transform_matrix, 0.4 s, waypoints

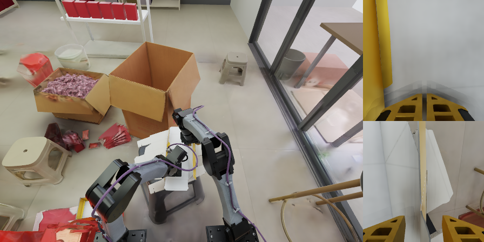R 423 -107 553, 5 -32 -95, -6 -95 31, 30. L 298 12 505, 36 -8 -93, -12 -99 4, 0. Camera -65 -1 1345, 63 -4 -77, -5 -100 2
right matrix: 0.997 -0.064 0.050 0.423 -0.045 -0.948 -0.315 -0.107 0.068 0.312 -0.948 0.553; gripper: 0.030
left matrix: 0.924 -0.119 0.363 0.298 -0.094 -0.992 -0.085 0.012 0.370 0.044 -0.928 0.505; gripper: 0.000

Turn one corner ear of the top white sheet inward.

right matrix: 0.994 -0.049 0.102 0.433 -0.058 -0.994 0.089 -0.086 0.097 -0.095 -0.991 0.562; gripper: 0.058
left matrix: 0.948 -0.126 0.293 0.285 -0.118 -0.992 -0.045 0.023 0.296 0.008 -0.955 0.481
